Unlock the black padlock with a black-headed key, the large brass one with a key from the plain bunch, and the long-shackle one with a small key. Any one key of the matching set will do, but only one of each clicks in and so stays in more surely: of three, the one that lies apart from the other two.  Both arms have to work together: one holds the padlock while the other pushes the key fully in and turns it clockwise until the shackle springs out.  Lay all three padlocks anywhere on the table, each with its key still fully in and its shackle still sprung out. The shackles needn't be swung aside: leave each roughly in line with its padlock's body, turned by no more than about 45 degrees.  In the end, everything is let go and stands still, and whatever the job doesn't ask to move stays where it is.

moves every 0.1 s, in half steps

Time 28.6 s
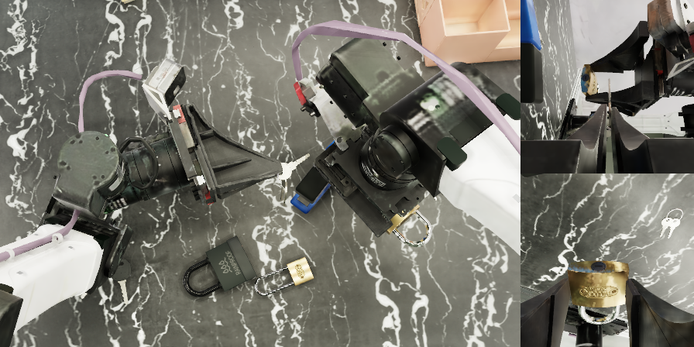C576 R533664282496600505574499568047 L502655292594503535502400503002

R496468533495436507490
R495470531497436506490
R495470531495436507490
R495470531496436509490
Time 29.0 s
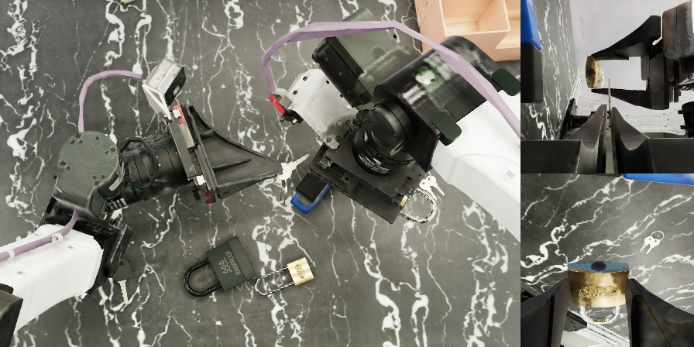C576 R532662286493600501551503586047 L502655292594503535502400503002

R492468535497438511490
R491470533497438511490
R491470533497438511490
R489472532498436513490
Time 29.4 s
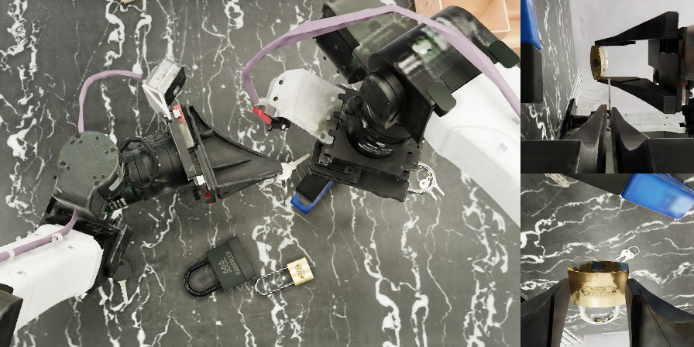C576 R530660291489599497524506597047 L502655292594503535502400503002

R489474529499436514490
R489474529499438514490
R487472529500438516490
R485472530501438518490
